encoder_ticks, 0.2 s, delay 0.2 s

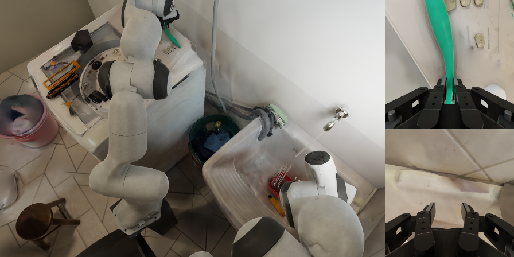R joints -9 8 7 -135 -55 136 76, 517 -313 349, 11 -57 -82, -98 -19 1, 42. L joints 41 38 3 -66 5 117 106, 565 774 489, 9 24 -97, -94 34 -1, 9. Camera 28 -81 1300, 30 35 -89, 76 -65 0
1948,2135,2131,514,1419,3590,2907,42,2516,2485,2085,1301,2103,3384,3258,9

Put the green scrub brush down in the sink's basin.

1947,2094,2138,507,1494,3583,2848,42,2516,2480,2085,1326,2103,3346,3260,0
